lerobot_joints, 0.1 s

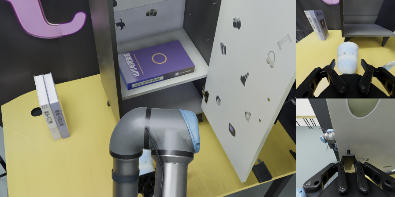R joints -78 -56 -123 -77 144 -74, 268 -223 557, -2 82 -57, 100 3 0, 33. L joints -113 -154 -148 90 110 -13, 386 145 127, 86 -1 -50, -1 -100 1, 87. Camera -190 322 1307, 60 -20 -77, -32 -95 0
{"right_j1.pos": -78.4, "right_j2.pos": -56.0, "right_j3.pos": -122.8, "right_j4.pos": -77.1, "right_j5.pos": 144.0, "right_j6.pos": -73.8, "right_grip.pos": 37, "left_j1.pos": -113.2, "left_j2.pos": -154.5, "left_j3.pos": -147.7, "left_j4.pos": 90.1, "left_j5.pos": 109.6, "left_j6.pos": -13.1, "left_grip.pos": 100}

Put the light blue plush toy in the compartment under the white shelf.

{"right_j1.pos": -78.4, "right_j2.pos": -56.0, "right_j3.pos": -122.8, "right_j4.pos": -77.1, "right_j5.pos": 144.0, "right_j6.pos": -73.8, "right_grip.pos": 0, "left_j1.pos": -111.4, "left_j2.pos": -157.5, "left_j3.pos": -146.2, "left_j4.pos": 92.1, "left_j5.pos": 107.3, "left_j6.pos": -11.6, "left_grip.pos": 100}
